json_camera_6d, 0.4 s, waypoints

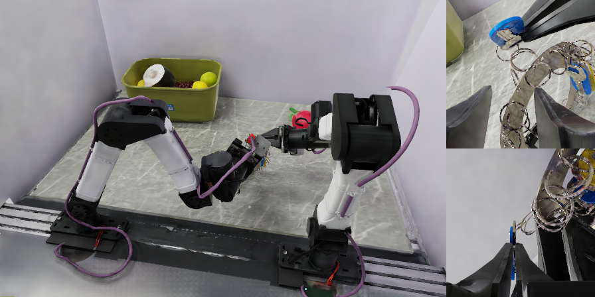R 103 -27 895, -85 3 52, -3 99 -12, 3. L 58 9 893, 38 -63 68, 84 54 2, 36. Camera 705, 0 -78 -62
{"right": {"position": [0.103, -0.027, 0.895], "rotation": [0.523, 0.115, 0.844, -0.032, 0.993, -0.115], "gripper": 0.003}, "left": {"position": [0.058, 0.009, 0.893], "rotation": [0.379, -0.567, -0.731, 0.844, 0.536, 0.022], "gripper": 0.036}}

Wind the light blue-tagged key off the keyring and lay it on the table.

{"right": {"position": [0.105, -0.025, 0.898], "rotation": [0.544, 0.111, 0.832, -0.031, 0.993, -0.113], "gripper": 0.000}, "left": {"position": [0.057, 0.009, 0.893], "rotation": [0.378, -0.568, -0.731, 0.844, 0.535, 0.021], "gripper": 0.036}}
